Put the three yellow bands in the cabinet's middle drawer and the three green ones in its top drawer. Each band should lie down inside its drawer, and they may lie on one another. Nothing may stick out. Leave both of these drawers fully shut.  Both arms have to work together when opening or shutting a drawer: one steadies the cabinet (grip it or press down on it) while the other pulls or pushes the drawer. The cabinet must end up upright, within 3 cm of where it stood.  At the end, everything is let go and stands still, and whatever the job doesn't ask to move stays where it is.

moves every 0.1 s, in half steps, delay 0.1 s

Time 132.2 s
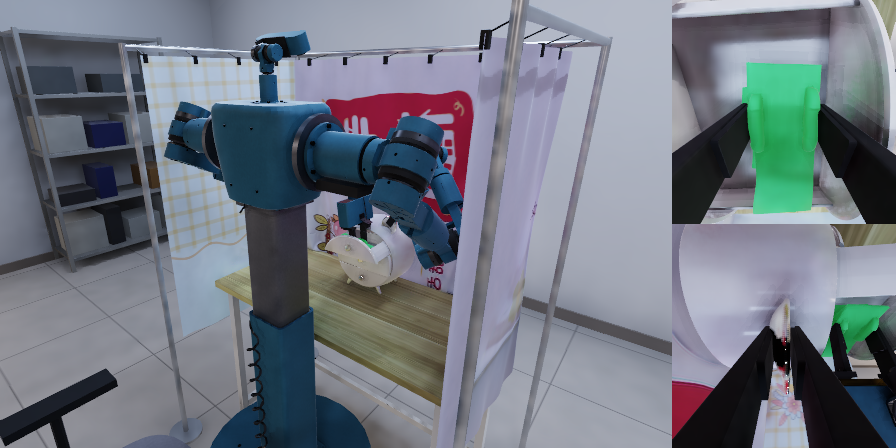C520 R548623584459585534437500423012e583604500 L521638571512599490437500423049e454589616

L503500501499500498500
L503502496
L503502496
L505500497499500498500e502484513
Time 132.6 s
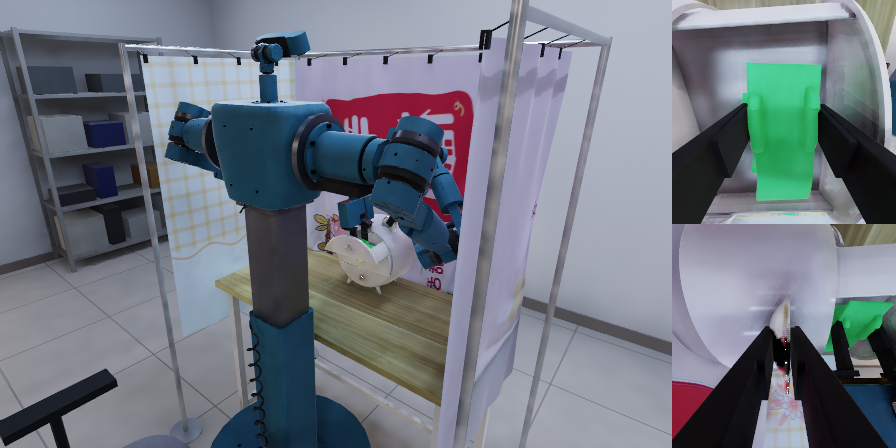C520 R548623584459585534437500423012e583604500 L522638570512599489437500423049e454587617

Le500480518
L500500504
hold
hold
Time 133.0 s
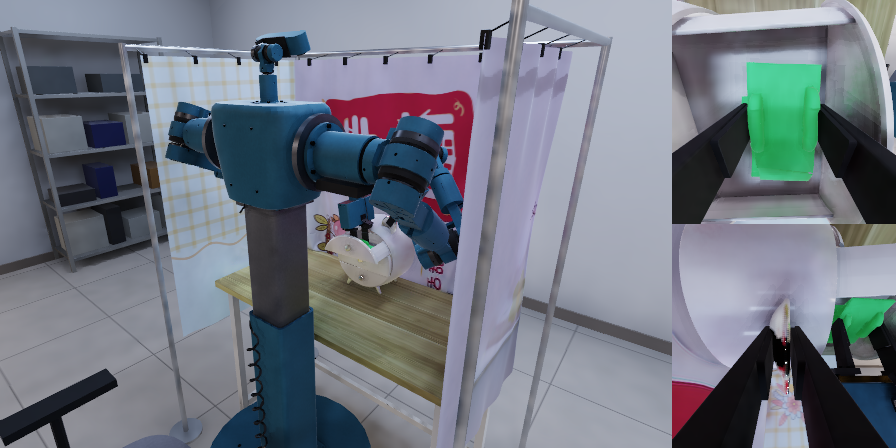C520 R548623584459585534437500423012e583604500 L523638570513599489436500423049e454585619

hold
L500500500500498500514
L500500500500498500508
hold
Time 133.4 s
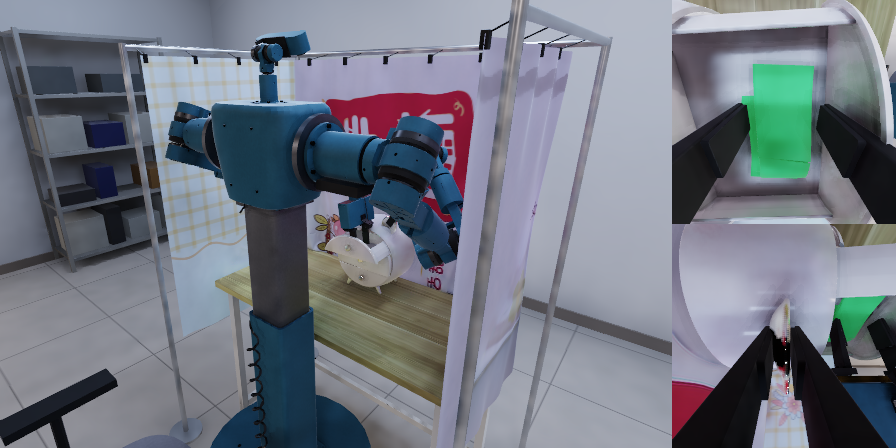C520 R548623584459585534437500423012e583604500 L523638570513599489437500422057e454585619

hold
hold
hold
hold
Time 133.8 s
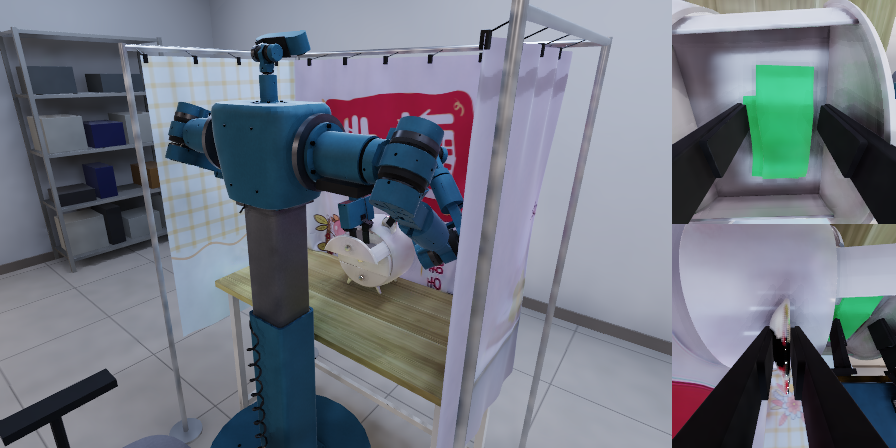C520 R548623584459585534437500423012e583604500 L523638570513599489437500422057e454585619

L501470502497500495500
L503442501495502489500
L501416506494502483500
L497396513491500478500
L485398528491500478500
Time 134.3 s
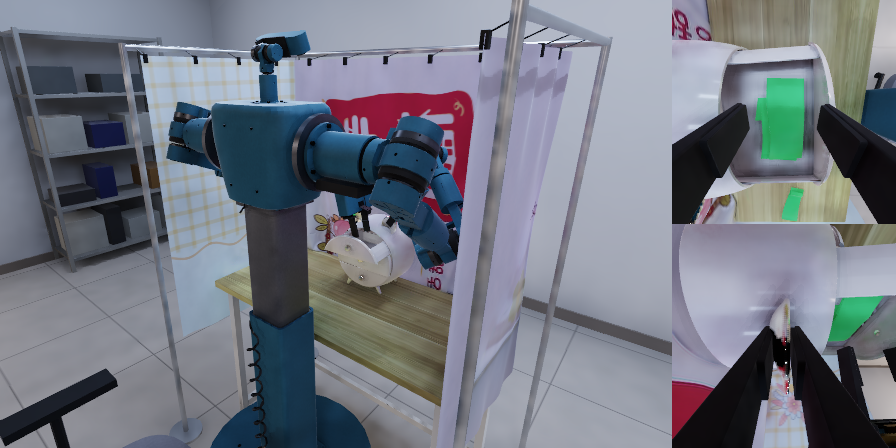C520 R548623584459585534437500423012e583604500 L523624570523596484436503423057e452582624

L471402541491502478500
L474420538491500482500
L479436533493500486500
L489464519496500493500
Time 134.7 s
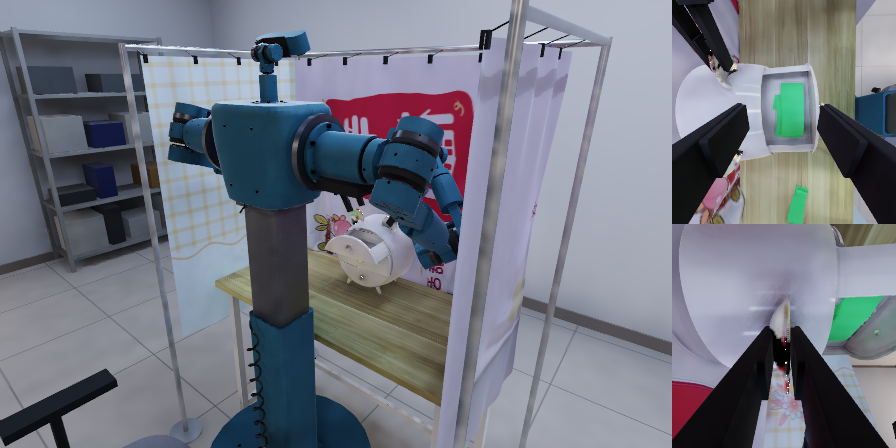C520 R548623584459585534437500423012e583604500 L518605578537590478437507423057e445579634

L498492505
hold
hold
L501500502501500497500e499504498
L505502506502502495500e496514496
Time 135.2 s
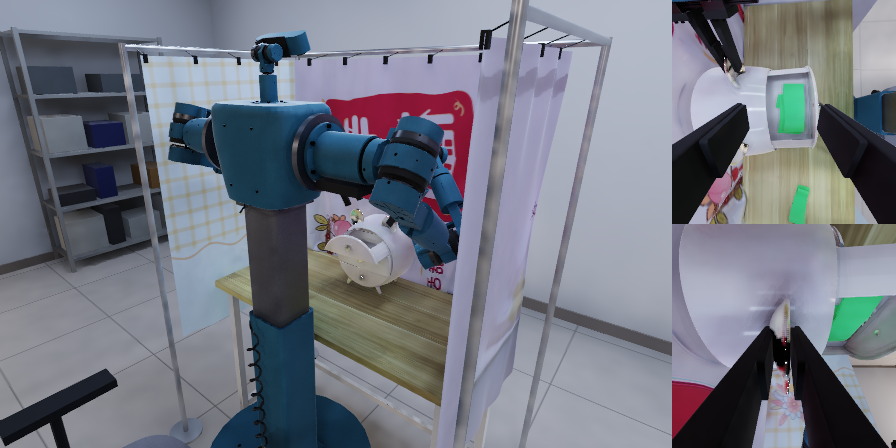C520 R548623584459585534437500423012e583604500 L517602579539589477437508423057e442579636

L510504515504504494500e494524492
L511506526504504491500e488538486
L512510532505506488500e484552481
L509518540507506487500e479562475
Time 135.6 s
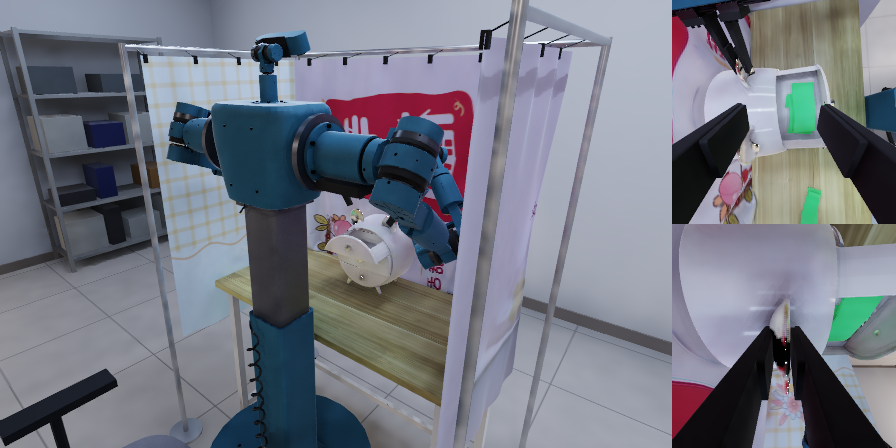C520 R548623584459585534437500423012e583604500 L519603584543588479435514426057e441585634

L505526551507504487500e472570471
L499534561508502489500e469574464
L489544568512502492500e465578457
L479556573513500494500e460580451
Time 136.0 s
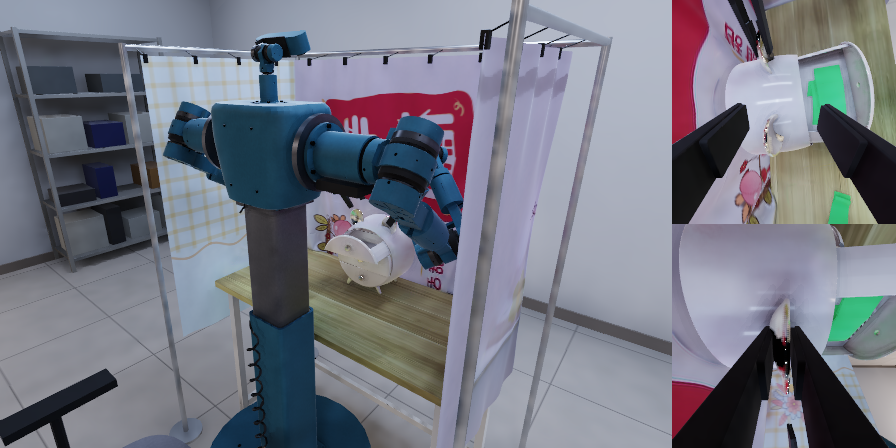C520 R548623584459585534437500423012e583604500 L520608596550585484434526430057e435599627

L463570579513498498500e453580445
L445582579513496504500e450576440
L428594579512494510500e447574435
L411604572513496516500e445568431
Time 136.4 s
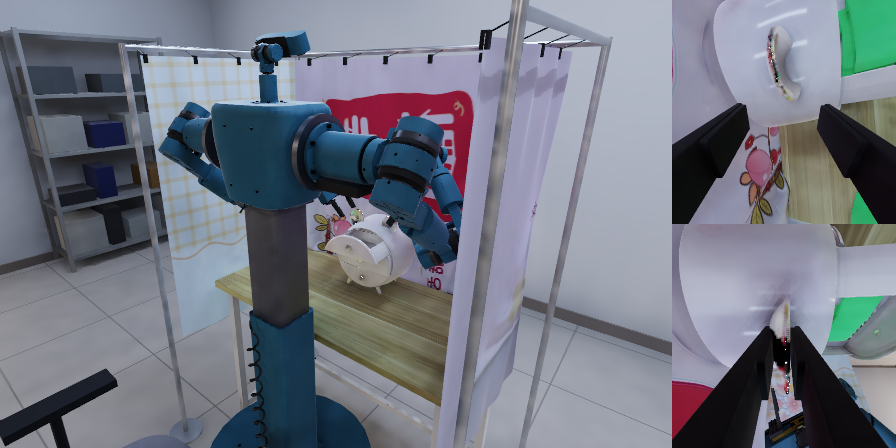C520 R548623584459585534437500423012e583604500 L511624614550586494434534433057e425615615

L392610561511496521500e442562428
L377612548507496523500e440556425
L368610535504498527500e440550425
L359606522504500530500e442542428
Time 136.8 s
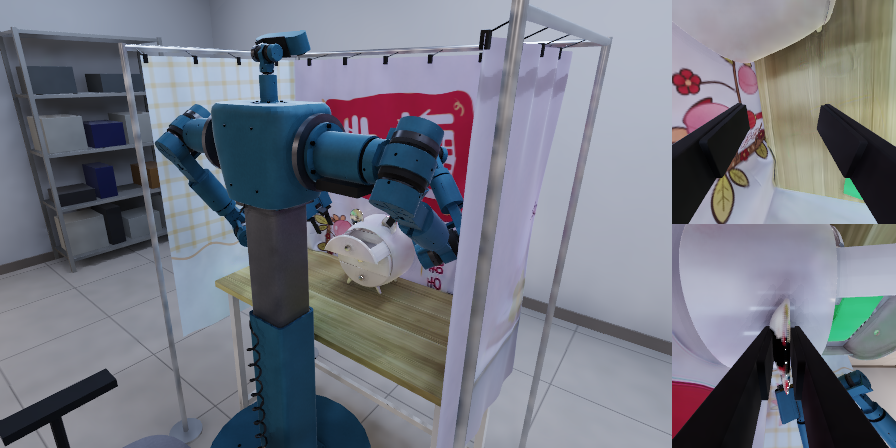C520 R548623584459585534437500423012e583604500 L486647628536593503430529434057e413628600

L359594508501500529500e445534429
L364584496498500528500e450526436
L374570489496500527500e456520444
L386556486496500524500e462514452
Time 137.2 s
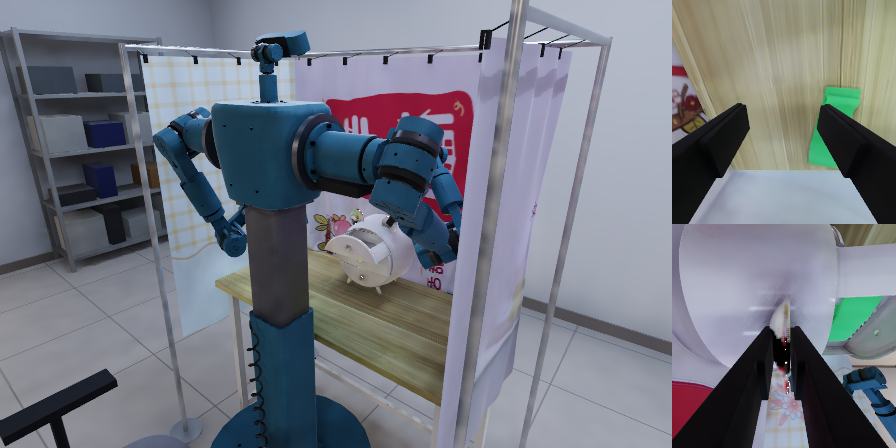C520 R548623584459585534437500423012e583604500 L457666630515599503425513435057e402635587

L407542484496502520500e469510460
L432530485496502515500e479506470
L462516492497500508500e487504484
L485506496e495502494
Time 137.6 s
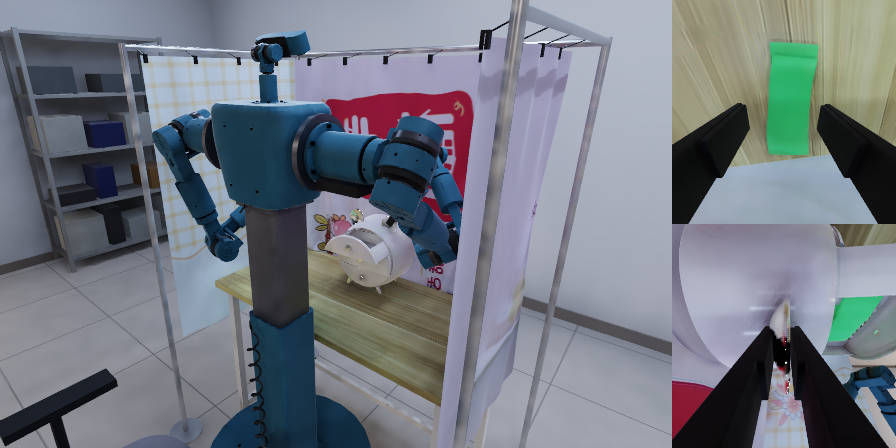C520 R548623584459585534437500423012e583604500 L440675627502600501423502436057e396637579

L496500500
hold
hold
hold
L495508503500500500515
